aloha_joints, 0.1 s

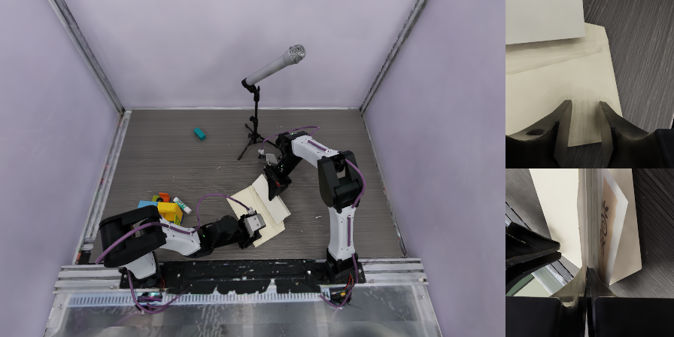R joints 20 121 87 -67 -39 -13, 267 -100 53, -36 55 -76, 36 -67 -65, 1. L joints -69 94 24 45 0 1, 139 -48 28, 33 -83 -44, -93 -36 0, 30. Camera -145 -3 951, 51 -3 -86, -2 -100 2
[-1.197, 1.645, 0.411, 0.779, -0.002, 0.011, 0.32, 0.341, 2.116, 1.524, -1.170, -0.682, -0.230, 0.02]

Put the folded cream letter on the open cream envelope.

[-1.197, 1.688, 0.401, 0.767, -0.001, 0.009, 0.33, 0.351, 2.142, 1.467, -1.109, -0.702, -0.244, 0.00]
